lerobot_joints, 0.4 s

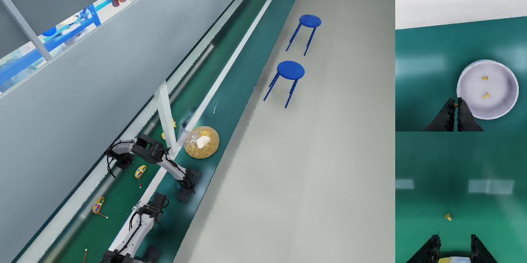R joints 10 121 88 -58 1 10, 386 -169 31, -1 -2 -100, -1 -100 2, 26. L joints -79 82 43 -49 -18 -72, 93 24 46, 30 3 -95, -11 -99 -6, 6. Camera -203 64 1147, 24 -49 -84, -90 -44 0
{"right_j1.pos": 9.5, "right_j2.pos": 120.9, "right_j3.pos": 88.5, "right_j4.pos": -58.2, "right_j5.pos": 1.1, "right_j6.pos": 9.7, "right_grip.pos": 28, "left_j1.pos": -78.8, "left_j2.pos": 82.2, "left_j3.pos": 43.5, "left_j4.pos": -49.3, "left_j5.pos": -17.5, "left_j6.pos": -72.2, "left_grip.pos": 6}

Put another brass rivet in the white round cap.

{"right_j1.pos": 9.7, "right_j2.pos": 121.1, "right_j3.pos": 90.2, "right_j4.pos": -59.8, "right_j5.pos": 0.1, "right_j6.pos": 9.6, "right_grip.pos": 29, "left_j1.pos": -85.1, "left_j2.pos": 87.0, "left_j3.pos": 46.6, "left_j4.pos": -48.5, "left_j5.pos": -22.7, "left_j6.pos": -85.5, "left_grip.pos": 0}
